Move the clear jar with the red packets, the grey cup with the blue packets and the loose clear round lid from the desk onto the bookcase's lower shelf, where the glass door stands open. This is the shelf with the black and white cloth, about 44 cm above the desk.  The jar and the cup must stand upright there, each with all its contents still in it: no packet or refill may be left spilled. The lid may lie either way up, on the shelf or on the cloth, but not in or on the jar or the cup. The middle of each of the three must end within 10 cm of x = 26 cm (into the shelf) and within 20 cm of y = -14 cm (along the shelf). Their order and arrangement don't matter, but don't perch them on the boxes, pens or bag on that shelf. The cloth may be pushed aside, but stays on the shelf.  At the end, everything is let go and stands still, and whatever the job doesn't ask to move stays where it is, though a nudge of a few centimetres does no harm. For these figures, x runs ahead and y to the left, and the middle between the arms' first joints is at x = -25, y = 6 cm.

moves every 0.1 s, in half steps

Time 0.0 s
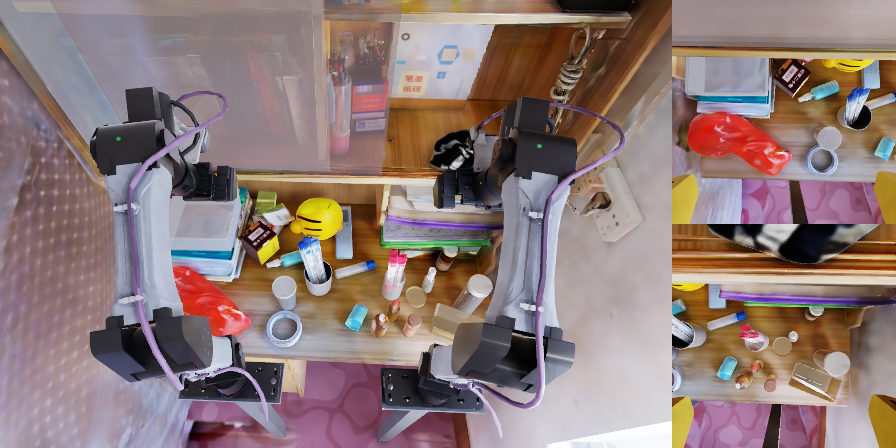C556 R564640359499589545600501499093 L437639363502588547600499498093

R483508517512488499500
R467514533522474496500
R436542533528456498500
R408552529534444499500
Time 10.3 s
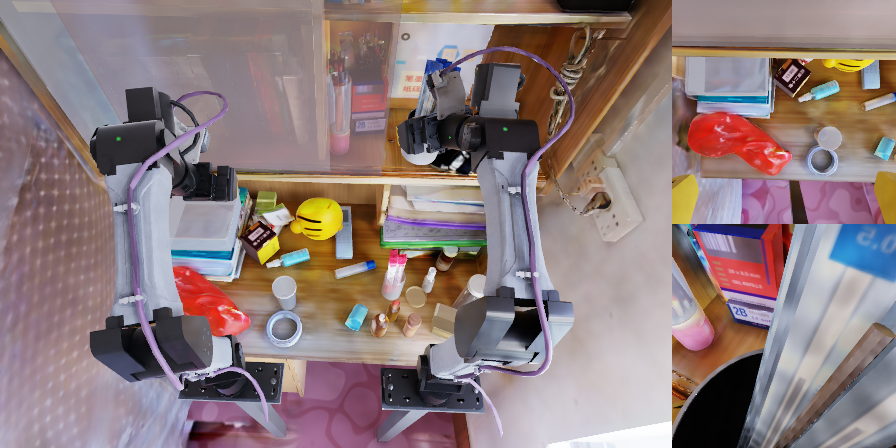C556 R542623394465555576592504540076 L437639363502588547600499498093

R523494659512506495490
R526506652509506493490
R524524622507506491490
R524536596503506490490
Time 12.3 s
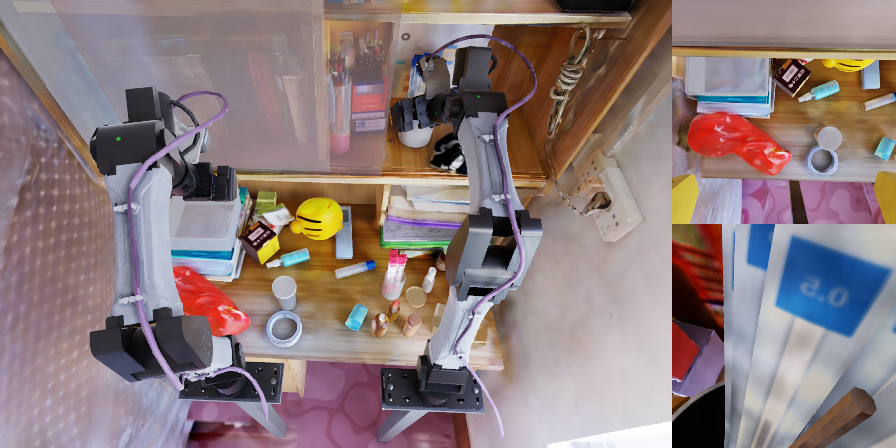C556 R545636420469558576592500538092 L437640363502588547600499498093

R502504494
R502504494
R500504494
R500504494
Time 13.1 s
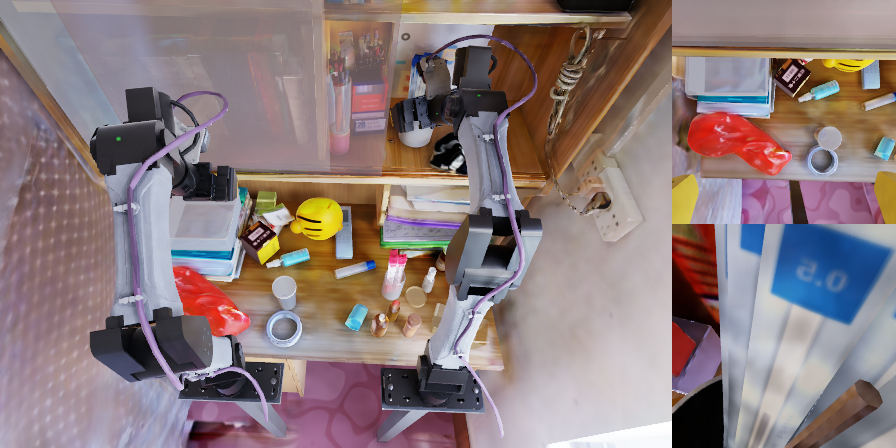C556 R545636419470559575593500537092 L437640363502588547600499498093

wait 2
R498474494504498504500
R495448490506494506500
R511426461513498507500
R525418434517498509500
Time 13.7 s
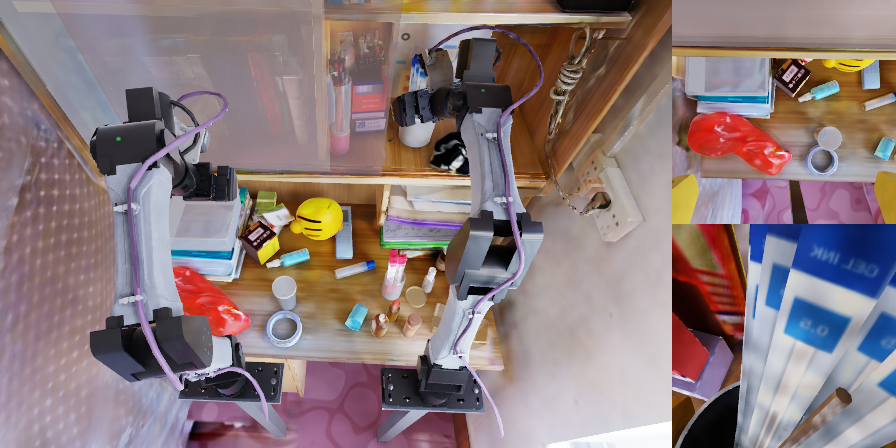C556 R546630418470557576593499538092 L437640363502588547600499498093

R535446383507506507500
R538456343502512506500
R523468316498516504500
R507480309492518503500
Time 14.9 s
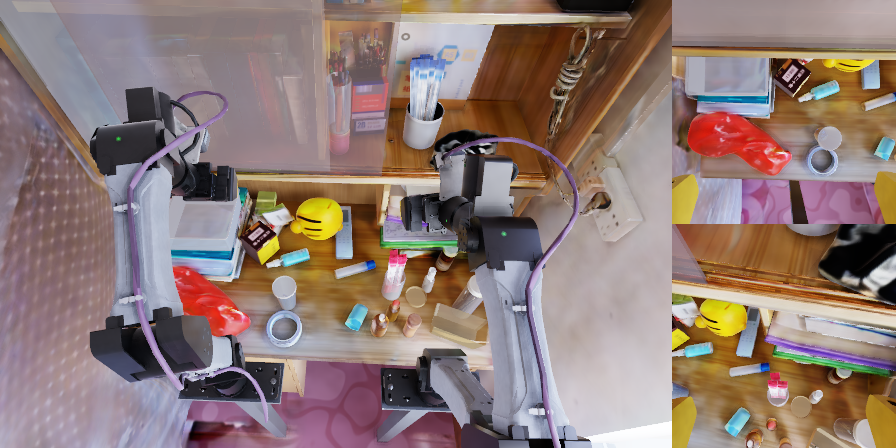C556 R547645358491567574599499514089 L437640363502588547600499498093

R503634518508530505495
R502618524516530505500
R498610528523528506500
R495610533525526508500
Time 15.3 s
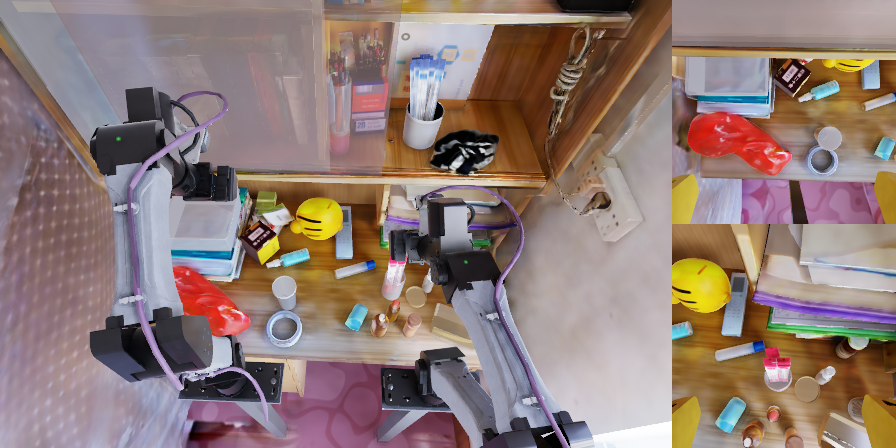C556 R545673357497572570600499505086 L437640363502588547600499498093

R491604539529524510500
R490598545531522512500
R488604545529518512495
R487608541527514512495
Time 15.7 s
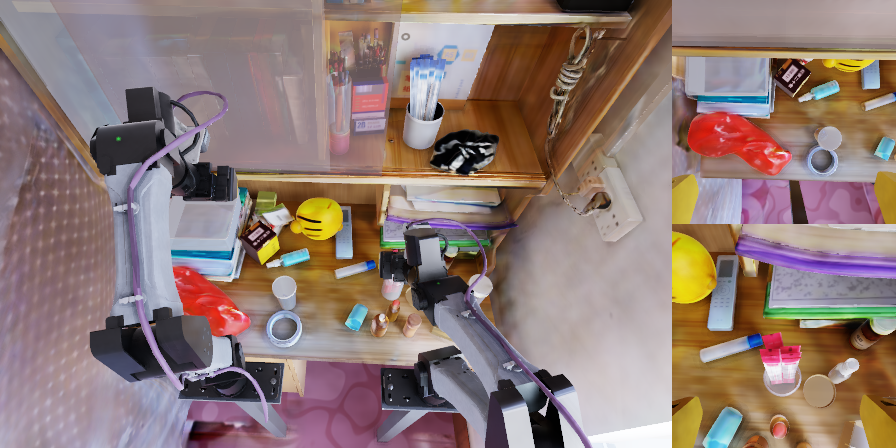C556 R543697358501571570600499500082 L437640363502588547600499498093

R492614525519512509500
R497608514514508505500
R501580508512508503500
R502558504510508503500
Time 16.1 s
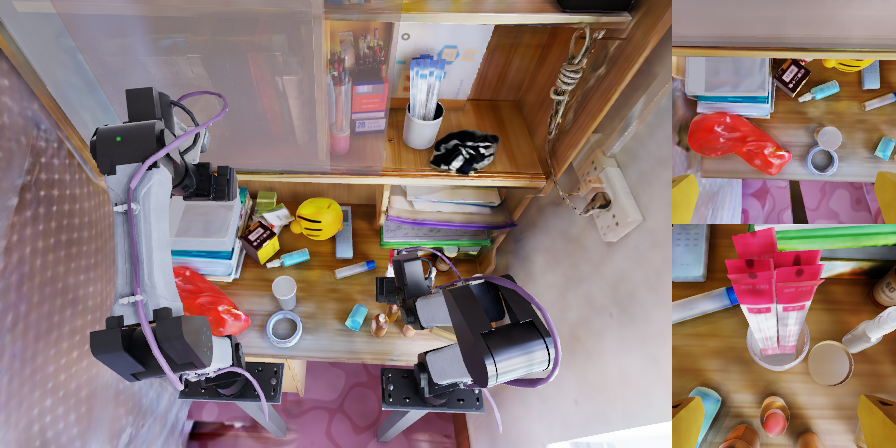C556 R543722354504579561600497498081 L437640363502588547600499498093

R499516514516506505500
R499490518519506507500
R501478518519506507500
R503484508514506505500
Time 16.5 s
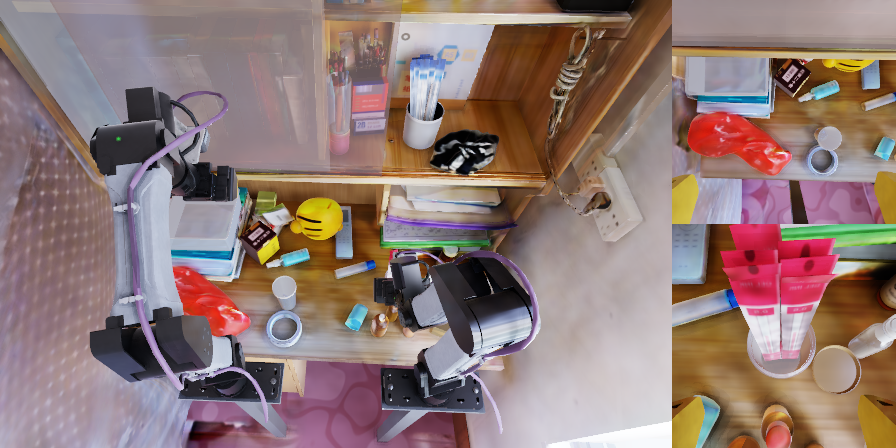C556 R542724355503577564600498498081 L437640363502588547600499498093

R504488504510506503500
R504492500508506503500
R506494498506506502500
R504494500506504502500
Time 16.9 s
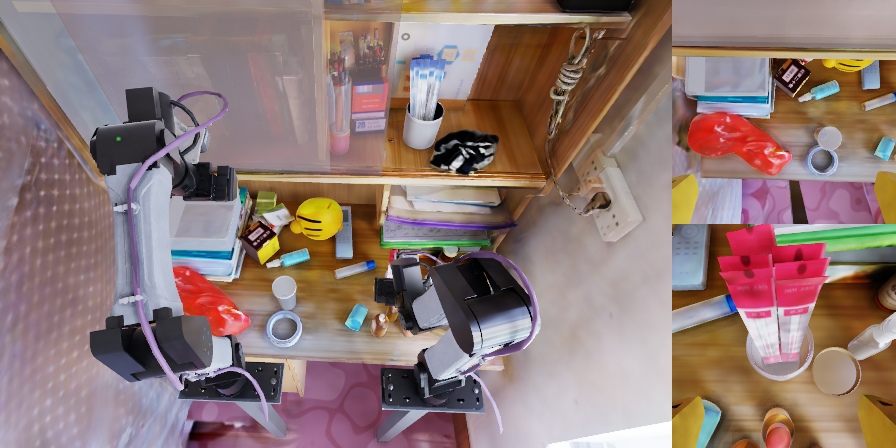C556 R543724355503576565600499496081 L437640363502588547600499498093

R502494502
R500492504
R500494502
hold
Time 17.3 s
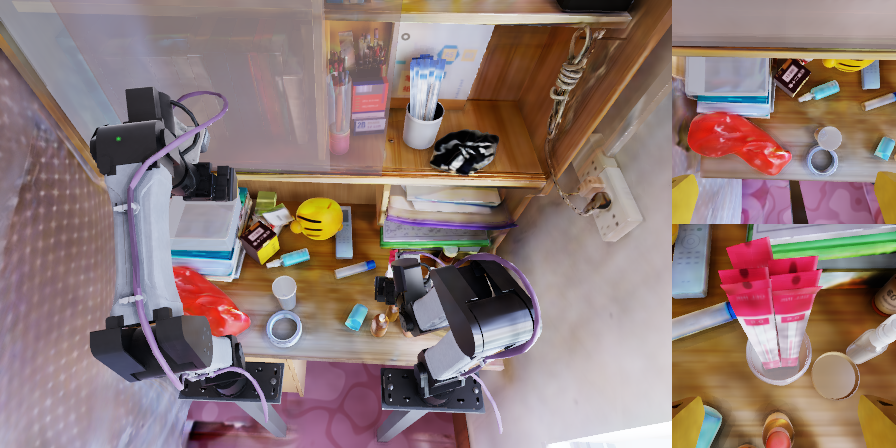C556 R543722356504574568600499495081 L437640363502588547600499498093

hold
R500504496
R500504498
R500504498
R500504498
R500504498
hold
R500504498
R500504498
R496498526512500501500
R490492553526500504500
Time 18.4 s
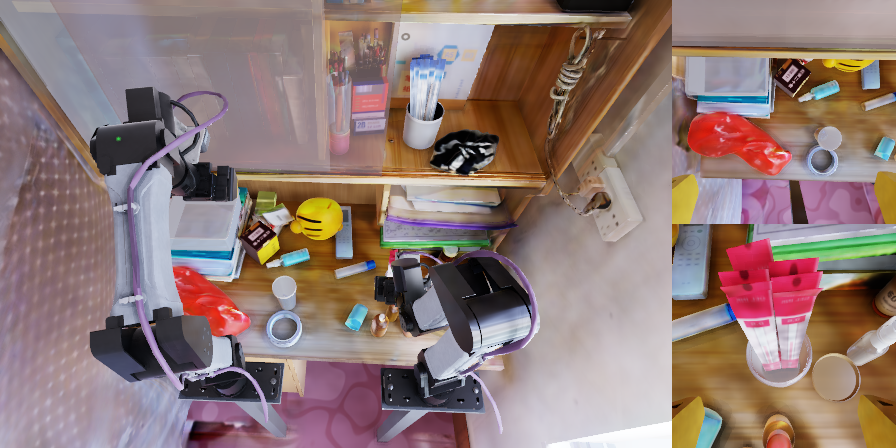C556 R543724356504573568600499495081 L437640363502588547600499498093

R491500561528500504500
R489498567532500503500
R492498571532498501500
R492500575534498501500
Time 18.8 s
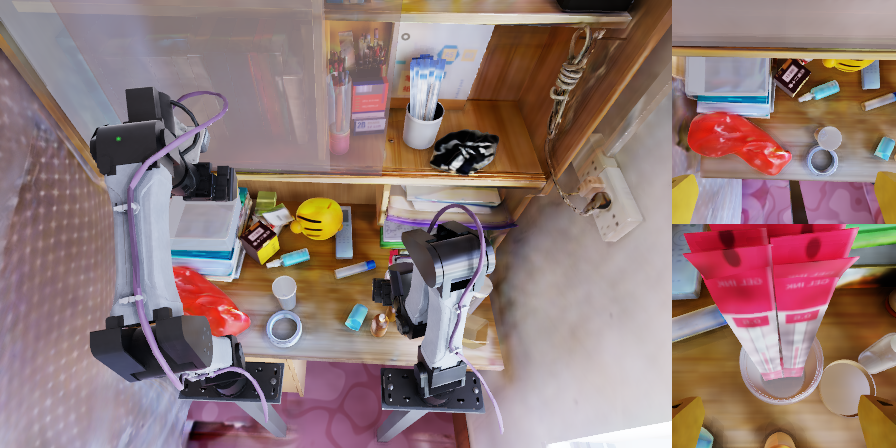C556 R542731360503571570600500495081 L437640363502588547600499498093

R496502575532498499500
R499508568528500498500
R504504556524500498500
R506504546518500499500
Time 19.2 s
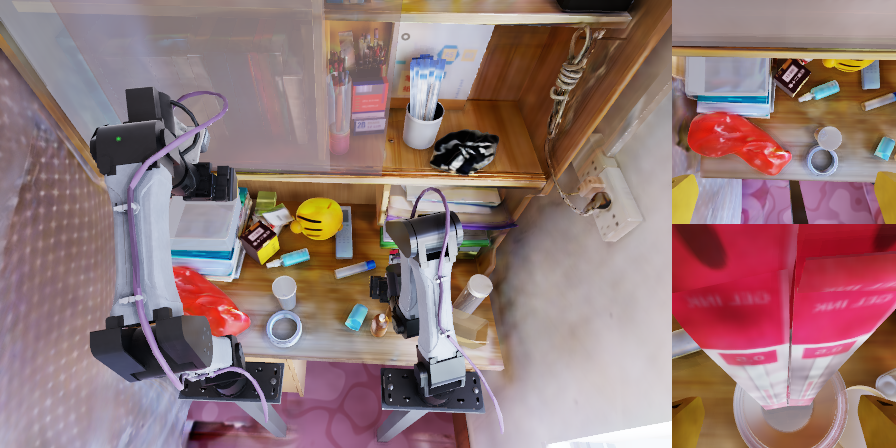C556 R542736365503566575600500496081 L437640363502588547600499498093

R507494534514500499500
R504490528512500499500
R502490522510498497500
R501494518508498497500
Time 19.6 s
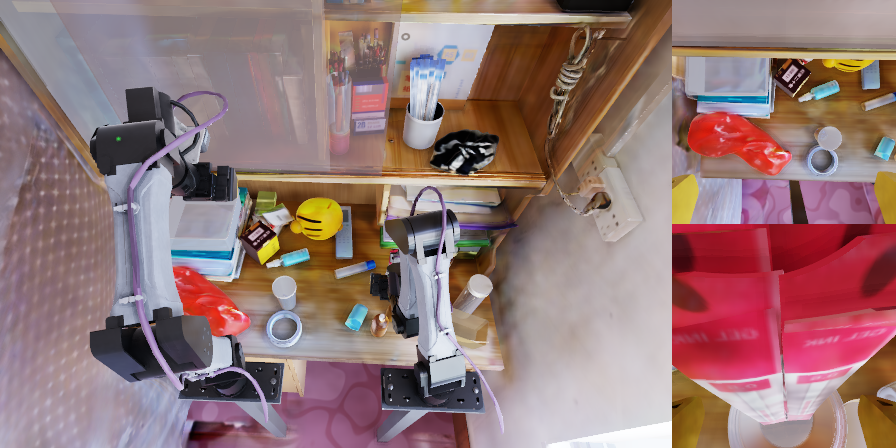C556 R542735367504563577600500495081 L437640363502588547600499498093

R503496516506498498460
R503496516504500498460
R503496512504500498460
R500498506502500498460
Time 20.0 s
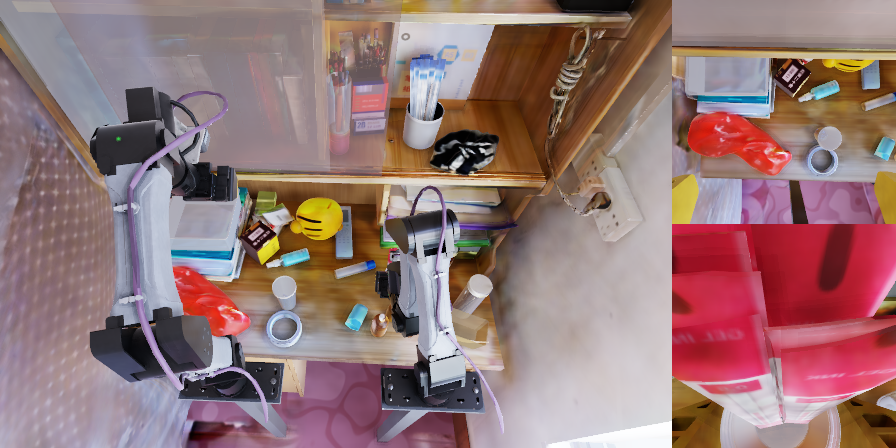C556 R542735369504562578600500496054 L437640363502588547600499498093

R500500502500500500460
R500500502500500500460
R506508475484500495490
R512514449465500493490
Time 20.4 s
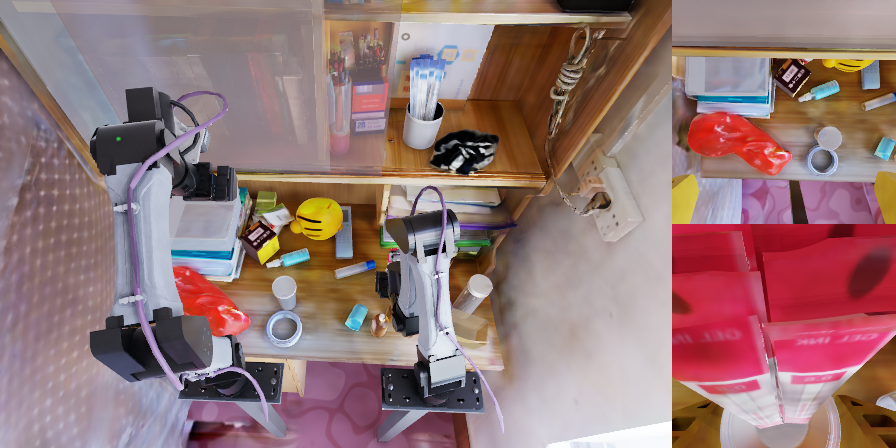C556 R542735369504563577600499496054 L437640363502588547600499498093

R512472447467502493490
R512430449473502494490
R507402459488502497490
R503400464494500498490
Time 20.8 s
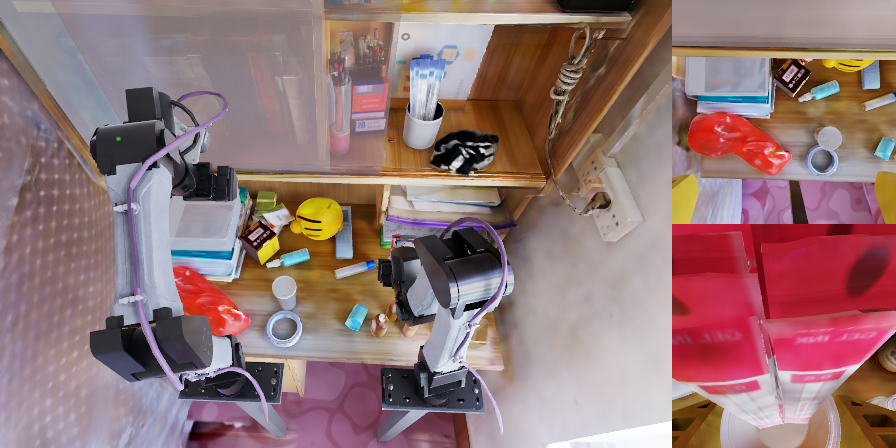C556 R542716370504560580600500495054 L437640363502588547600499498093

R503434460490500499490
R501458464490500499490
R499496468484500497490
R498512476484500497490
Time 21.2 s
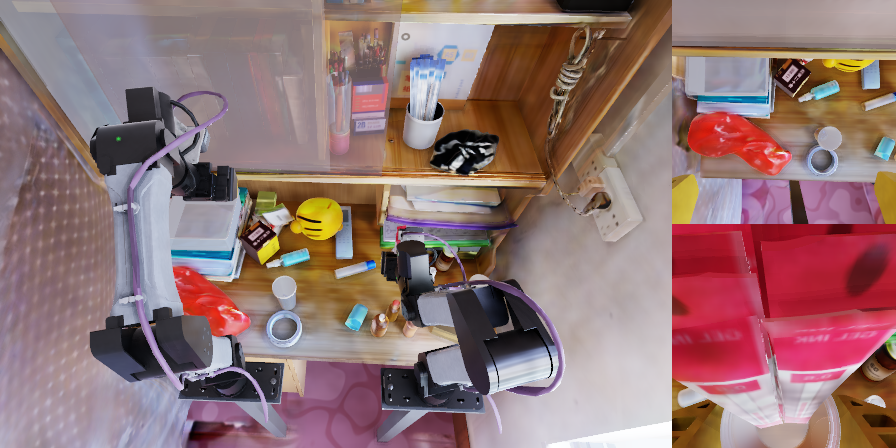C556 R543706367504559581600500495054 L437640363502588547600499498093

R497512484488500499490
R495502492494500500490
R494496496
R494492498
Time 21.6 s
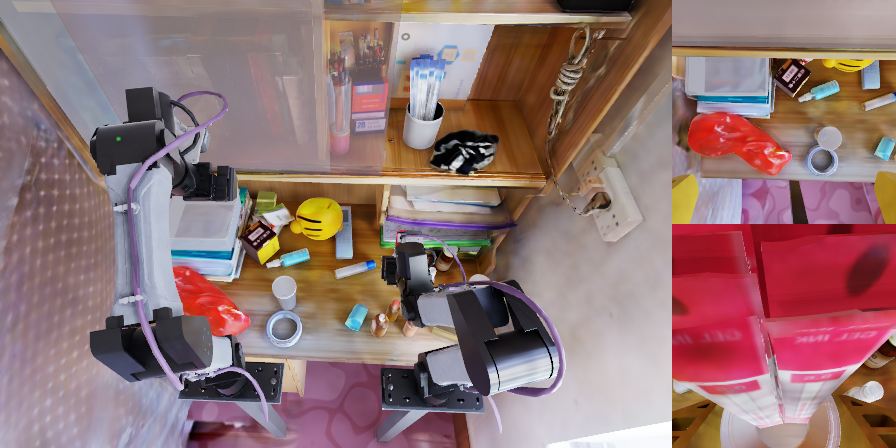C556 R543708365505562578600498496054 L437640363502588547600499498093

R494490500
R496490502
R498494502
hold
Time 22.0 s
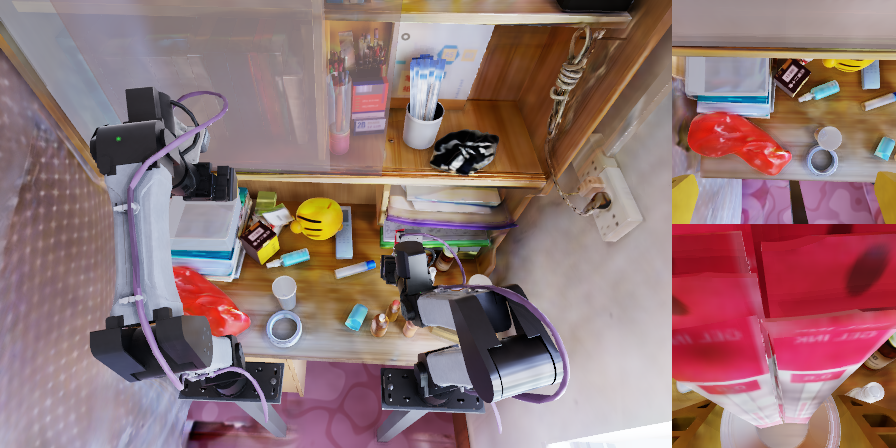C556 R543707365504562578600498496054 L437640363502588547600499498093

hold
hold
hold
R504504470484496495490
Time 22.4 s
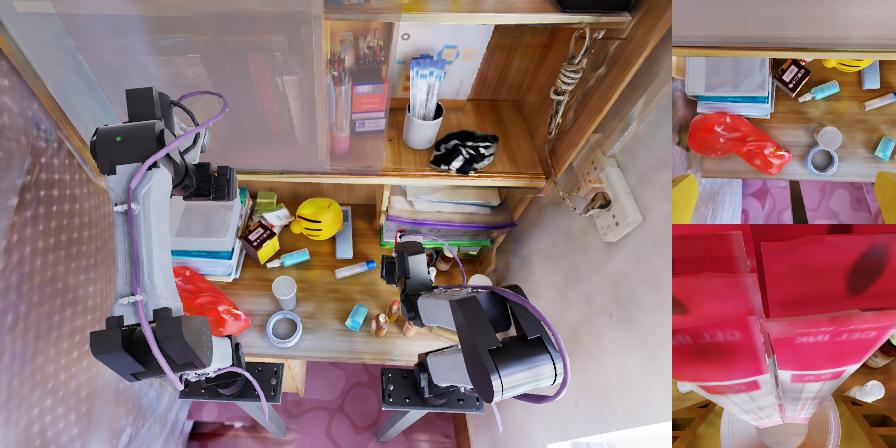C556 R543707365504562578600499495054 L437640363502588547600499498093

R507510435465492491490
R501460432469488494490
R495422436476482496490
R488386445482476497490
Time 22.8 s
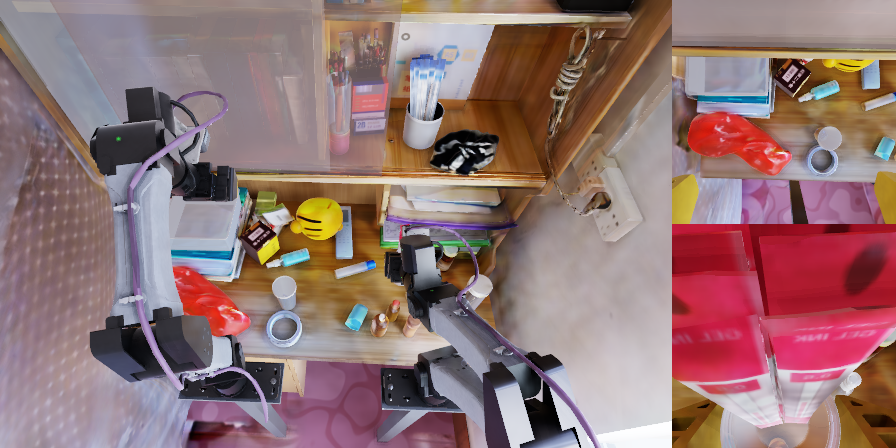C556 R543692361503563578600499497054 L437640363502588547600499498093

R484374447484472497490
R486378447480470496490
R486382449478468496490
R488384455476468496490
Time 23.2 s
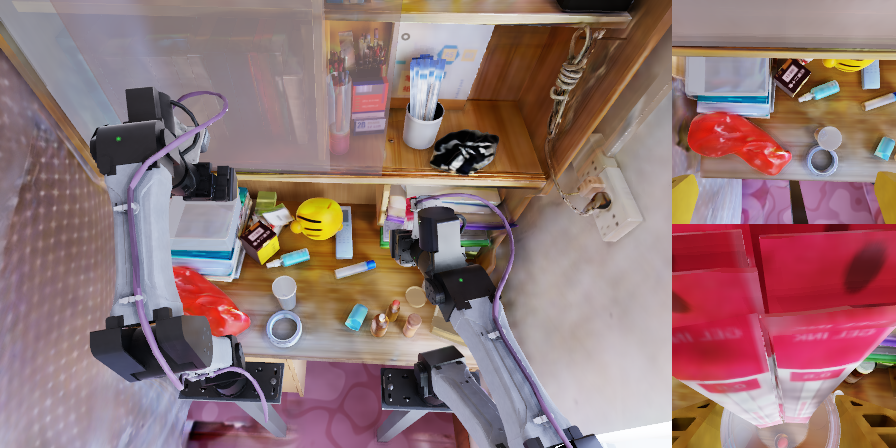C556 R542663357495560580600499507054 L437640363502588547600499498093

R487382461478468498490
R483380469478466498490
R480384478478464498490
R482376501484466499490
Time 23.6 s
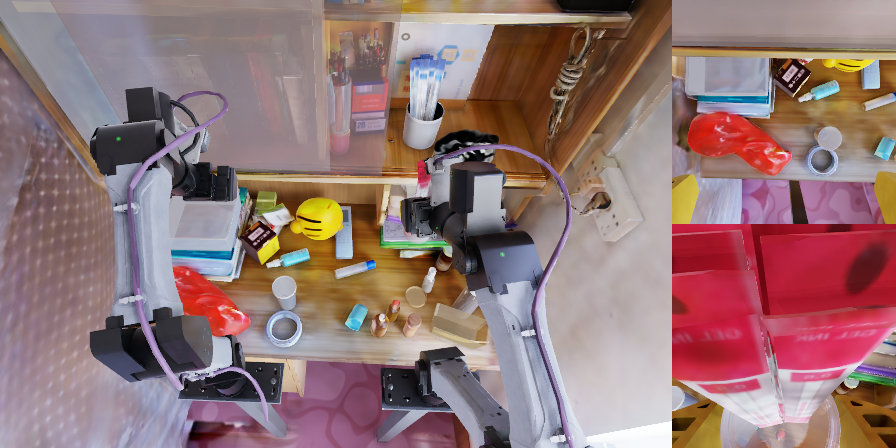C556 R542634355487559579599499517054 L437640363502588547600499498093

R482364522494468500490
R485380569500472500490
R489402609504476500490
R491464637498480500490
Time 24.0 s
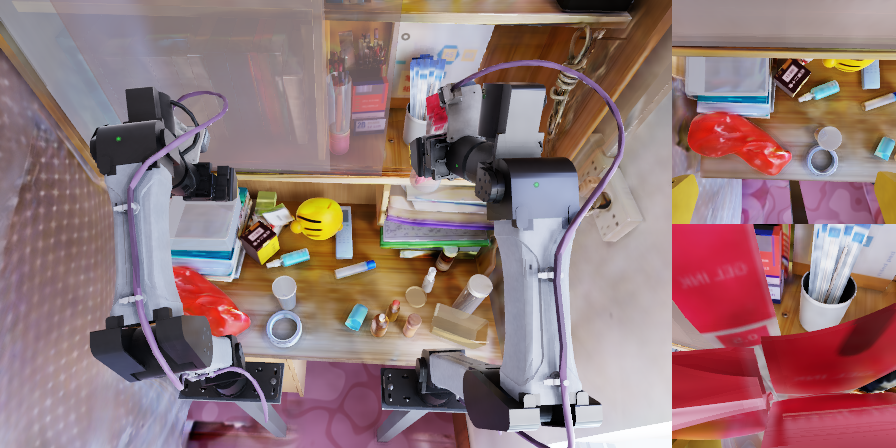C556 R542609367482554582597498523054 L437640363502588547600499498093

R492508651494484500490
R492536653494486500490
R494518655506488502490
R495520633510490501490
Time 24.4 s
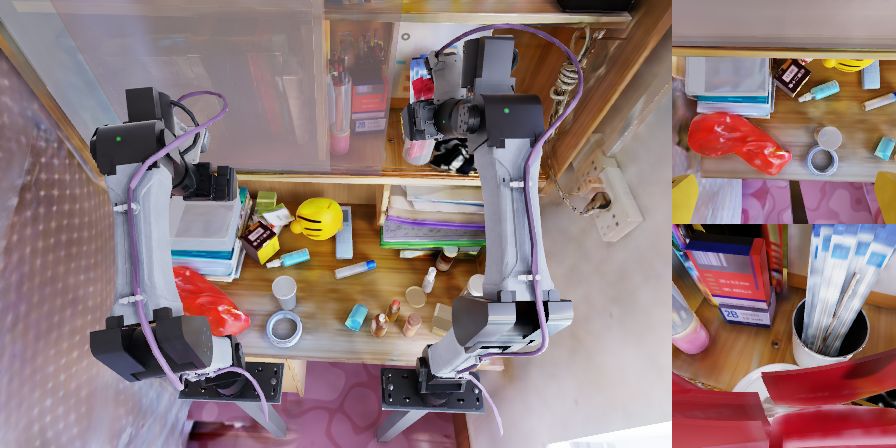C556 R541615390480561577597500525054 L437640363502588547600499498093

R497534611510490501490
R496548571504490500490
R496556544500490500490
R496558530496490500490
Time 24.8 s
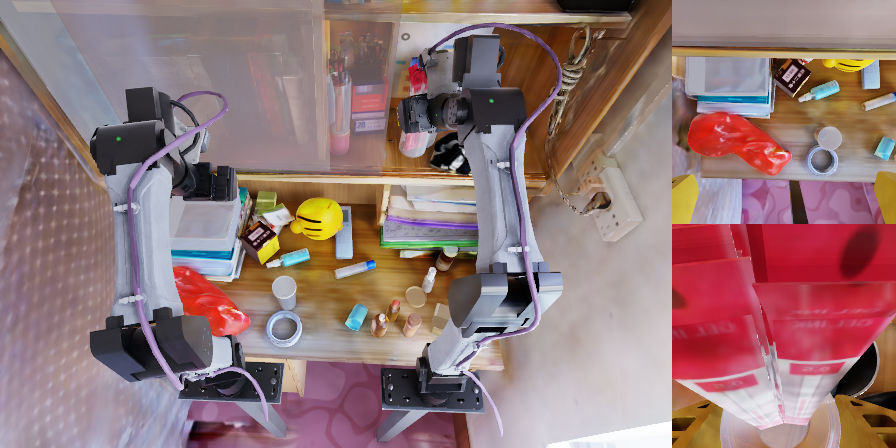C556 R541621397480562576597500526054 L437640363502588547600499498093

R496552524498490500490
R496528522502490500490
R496516520506492500490
R495504518508492501490
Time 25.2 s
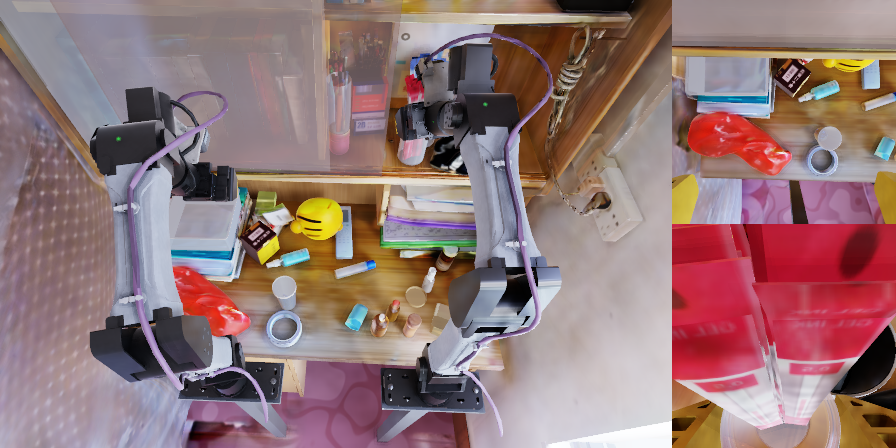C556 R541626398480564574597500526054 L437640363502588547600499498093

R497506518508492501490
R497504518506492502517
R497504516506492502517
R497502514506492502515
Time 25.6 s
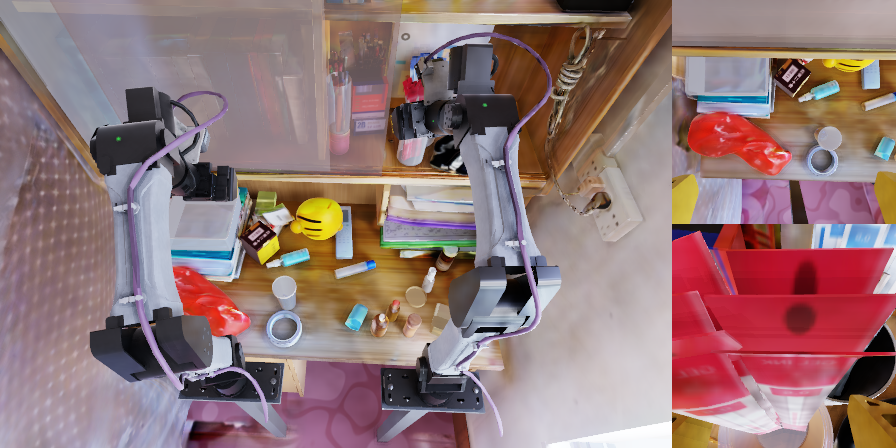C556 R541625400479562575596500527070 L437640363502588547600499498093

R497508510502494500500
R498510504
R498506500
R500508500
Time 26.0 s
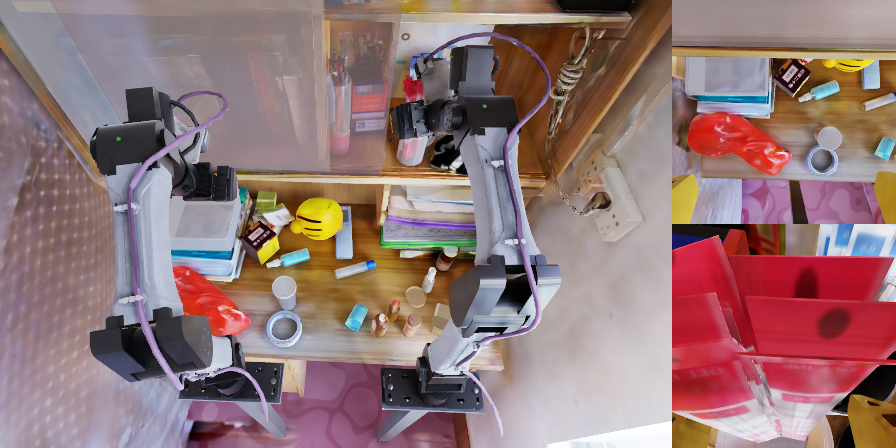C556 R541625400477561576595499530070 L437640363502588547600499498093

R500508500
R502508500
R502508500
R502508500
R502508500
R500506500
R500506500
R500508500
R500506500
R500506500
R500506500
R500504498
hold
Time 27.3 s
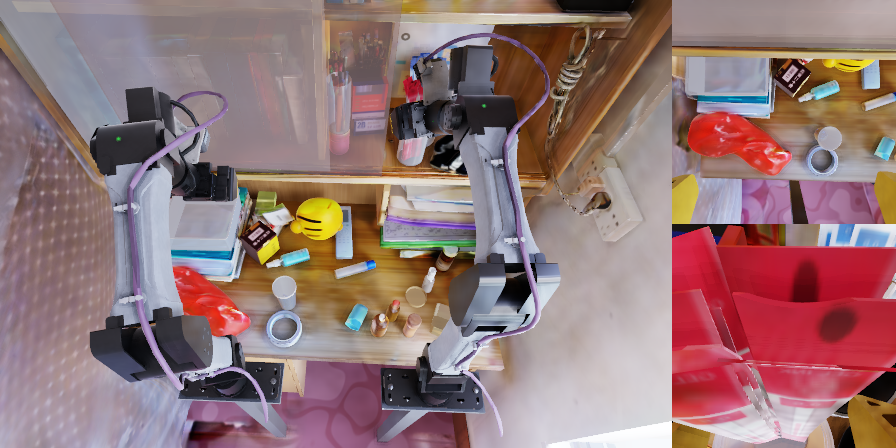C556 R541626401477562575595500530070 L437640363502588547600499498093

hold
hold
hold
hold
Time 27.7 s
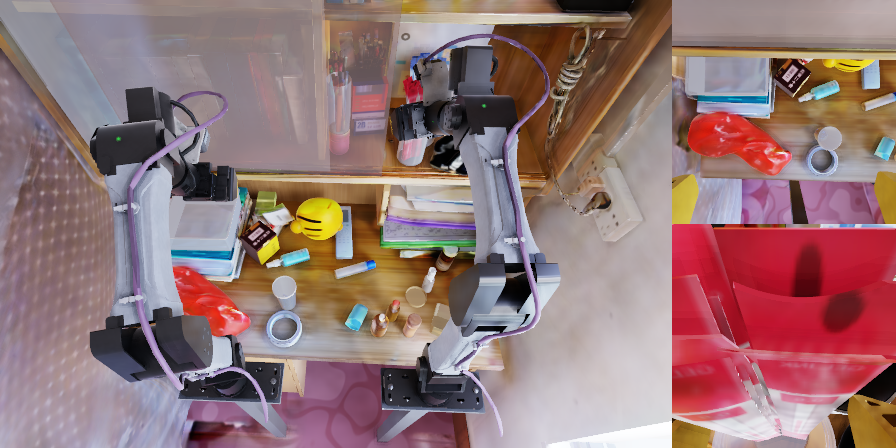C556 R541626400477562575595500530070 L437640363502588547600499498093

hold
hold
R510498473496502500500
R518498444490504499500
R534490403486516499500
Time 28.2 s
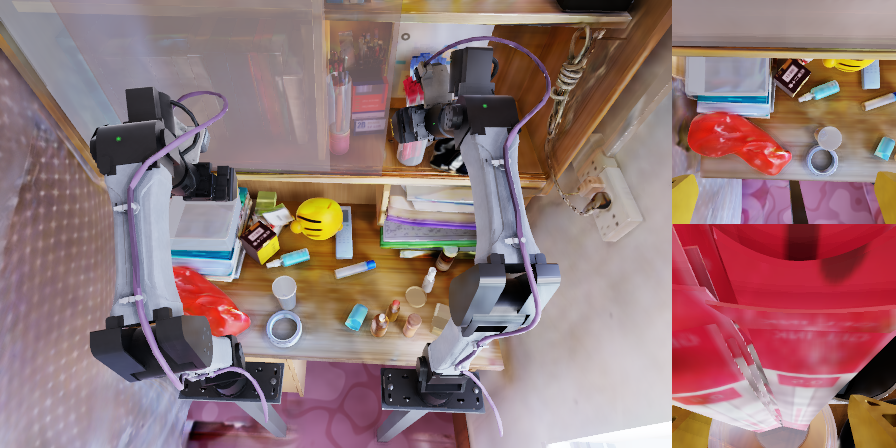C556 R542628398477565572596501529070 L437640363502588547600499498093

R549478366484528497500
R545468336488542497500
R536468327488552497500
R520502344488554499500
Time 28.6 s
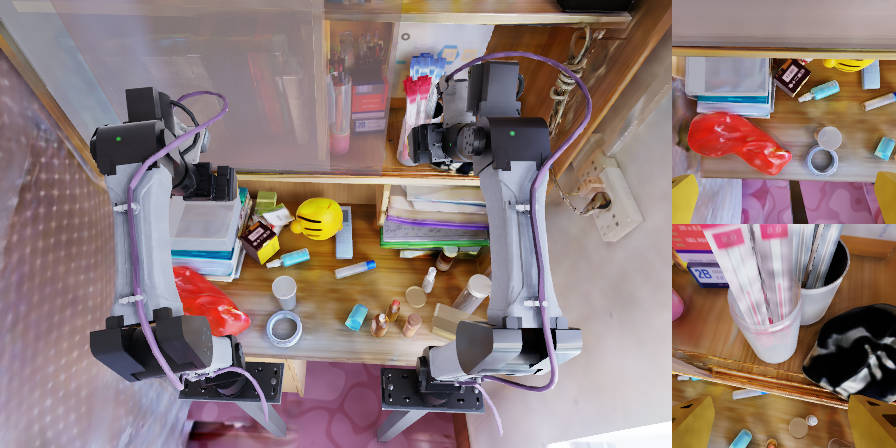C556 R547621375491568573599500512070 L437640363502588547600499498093

R508532369488554503500
R511598415482554505490
R520638452480554506490
R527660484482556505487
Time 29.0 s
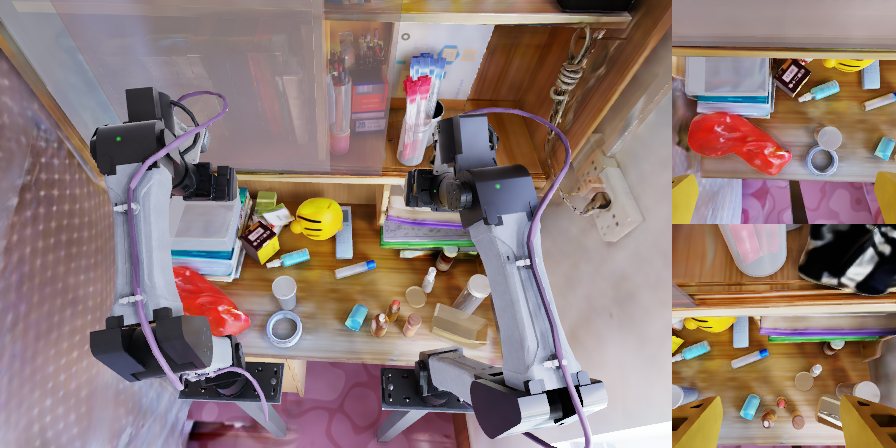C556 R546639359505578562600501491059 L437640363502588547600499498093

R523650508493554507492
R518634521503552510489
R514626527509550511493
R511624533511546511490
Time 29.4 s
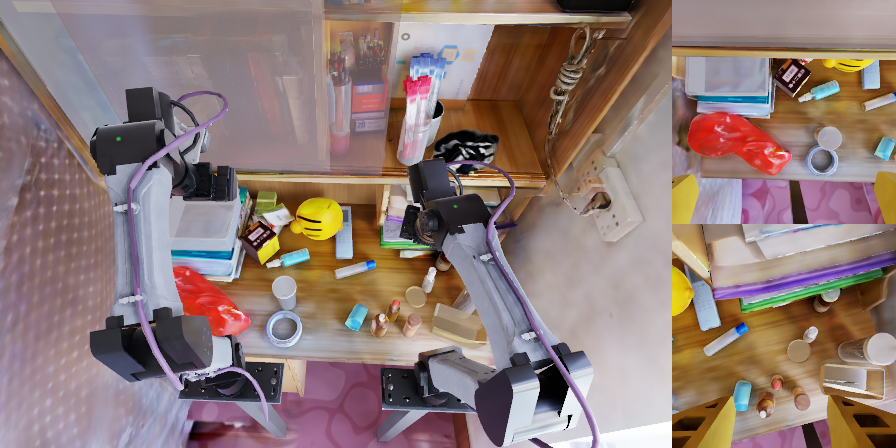C556 R548667357516586548595499469045 L437640363502588547600499498093

R507626538511542511493
R506634546511538511491
R506642548509532511494
R506644552511526509494
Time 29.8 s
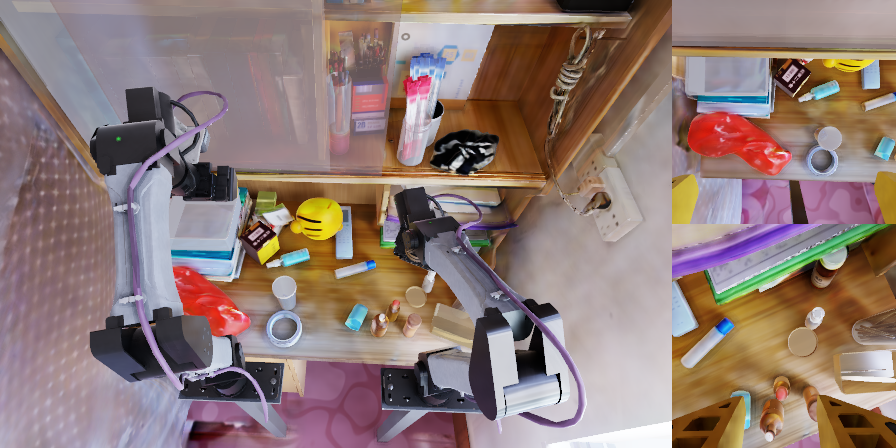C556 R549693359520589540589500455034 L437640363502588547600499498093

R506642556513522509500
R510644553511516507500
R510646549509512507500
R509636539505508508500
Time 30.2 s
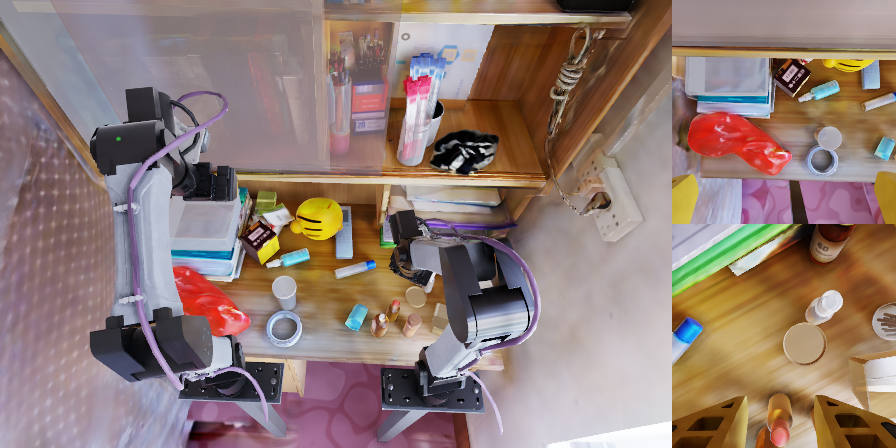C556 R551720362522592532586497448032 L437640363502588547600499498093

R507624532503504508500
R504590524502502506500
R503568516502502504500
R501534512
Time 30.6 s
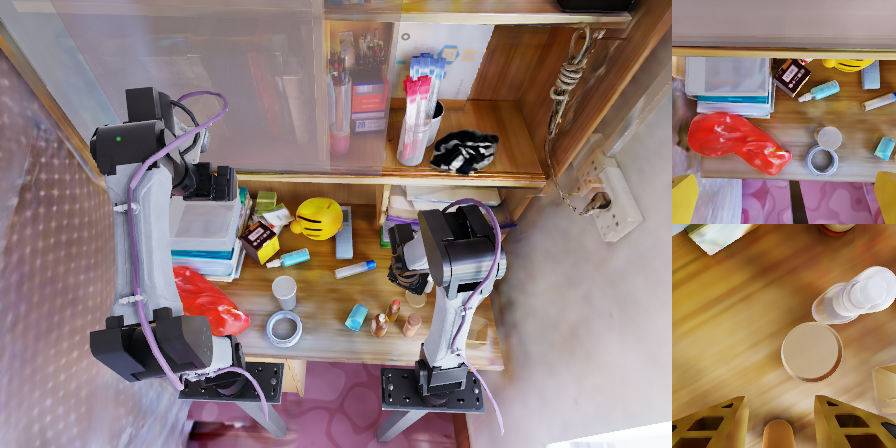C556 R552736363522594527584496447032 L437640363502588547600499498093

R501514512506500504500
R501502510506500504500
R502502504
hold
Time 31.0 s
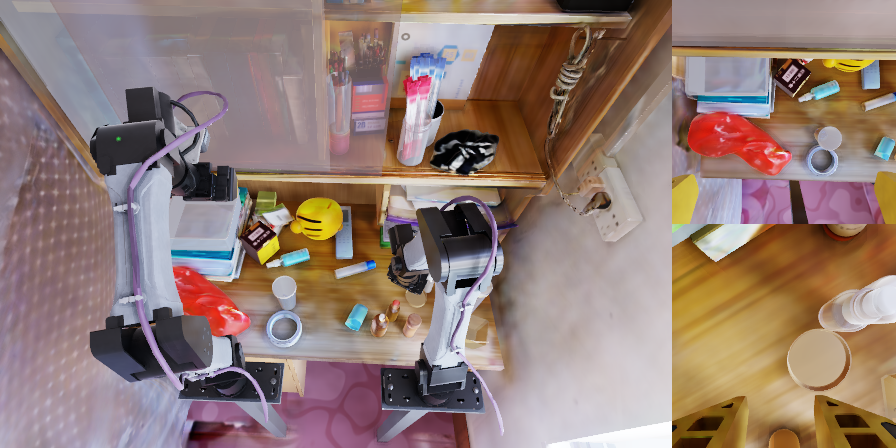C556 R552737364521593530584498446032 L437640363502588547600499498093

R502504498
R502504494
R501506492
R501504492
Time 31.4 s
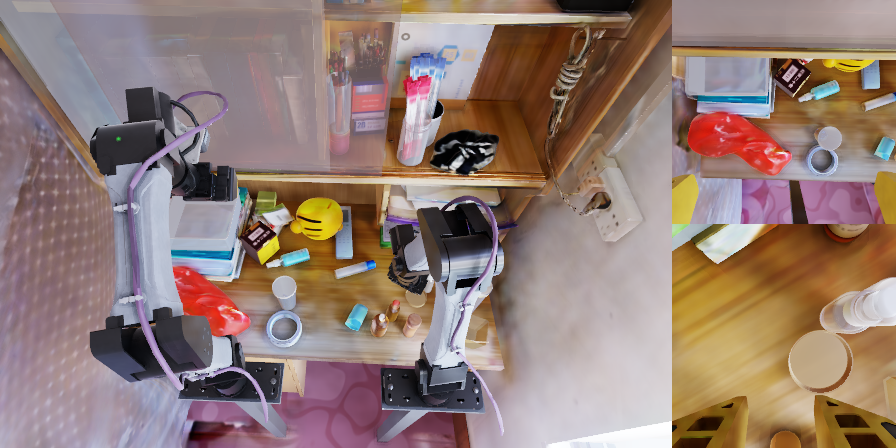C556 R552737364520593530584499446032 L437640363502588547600499498093

R502504496
hold
hold
R501504510504486500500
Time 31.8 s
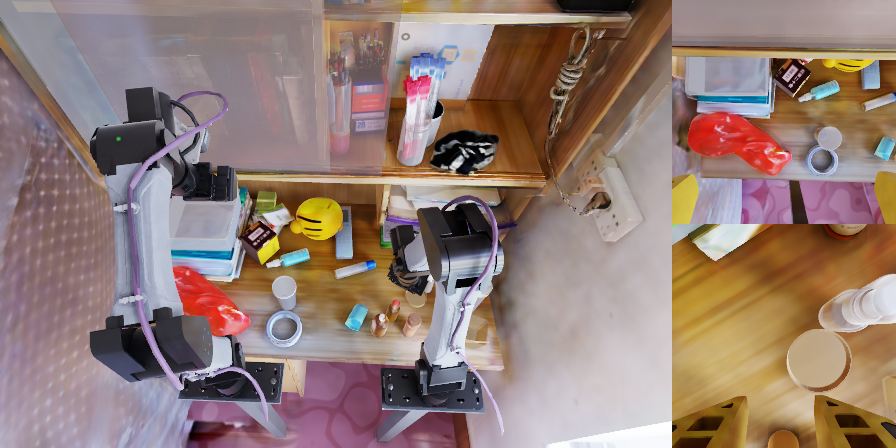C556 R552737364520593530585499447032 L437640363502588547600499498093

R502504520510472499500
R506526526508472499500
R508548529506478500500
R505566534504486500500
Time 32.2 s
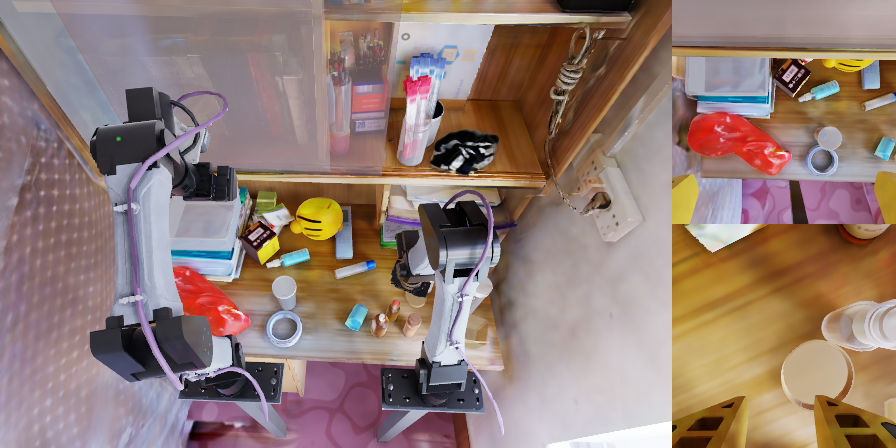C556 R554744364517594531590498456032 L437640363502588547600499498093

R501568540506490502500
R495550543510494501500
R495536539512496501500
R496520526512498501500
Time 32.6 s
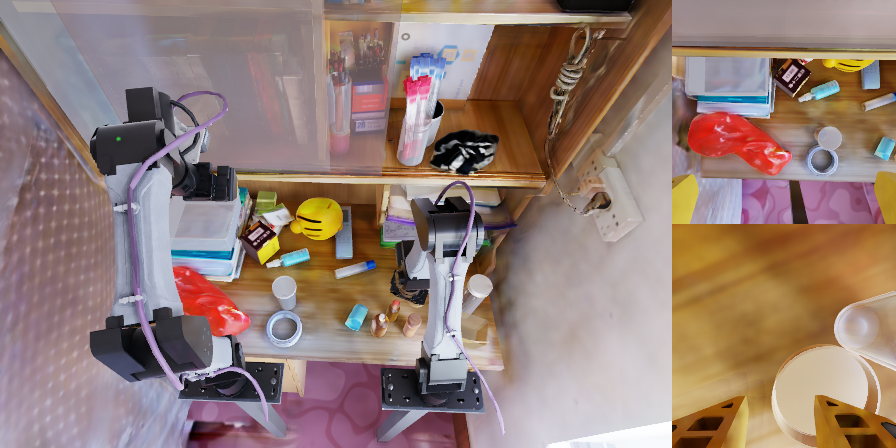C556 R555755363516594529591497458032 L437640363502588547600499498093

R495514518508498501500
R495506518508500501500
R495500516506500502500
R495498514
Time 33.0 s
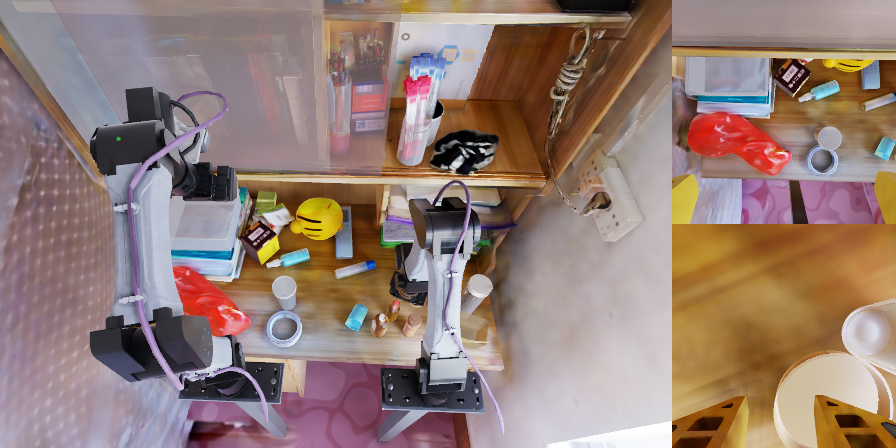C556 R555756364516594531591498459032 L437640363502588547600499498093

R497498512
R497498512502500500468
R497498512502500500468
R497498510502500500489
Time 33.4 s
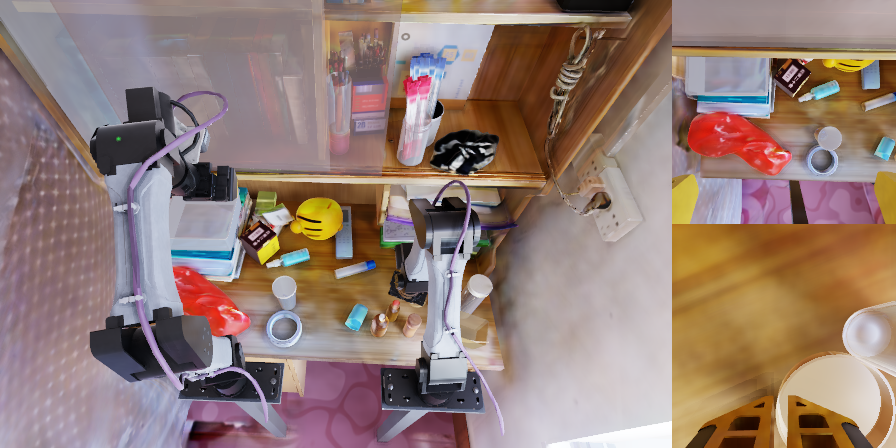C556 R555756364516594531591498459003 L437640363502588547600499498093

R497498510
R497500508
R498500506
R495488484492504499498
